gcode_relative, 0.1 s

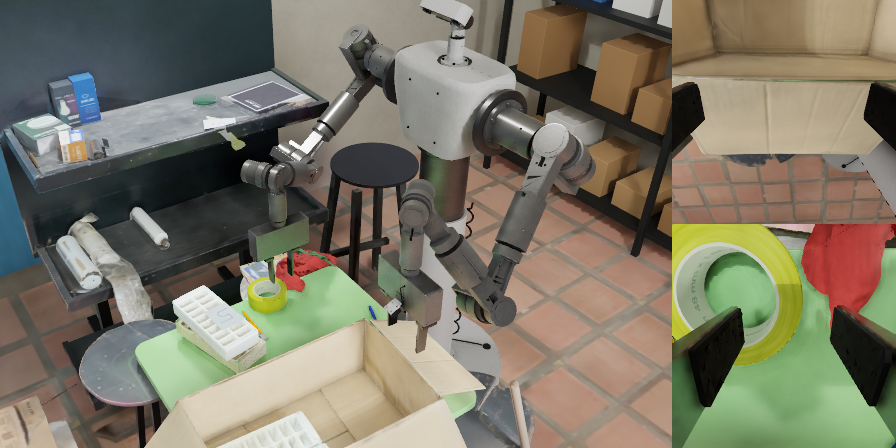R 493 -104 83, 0 0 -100, -100 -1 0, 51. L 472 419 251, -1 0 -100, -3 -100 0, 94. Camera 1255 1299 1341, -46 -68 -56, -83 56 0

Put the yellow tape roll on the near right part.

T1 G91 G1 X-0.2 Y-1.6 Z-5.2 A0.0 B0.0 C0.0 S52.1
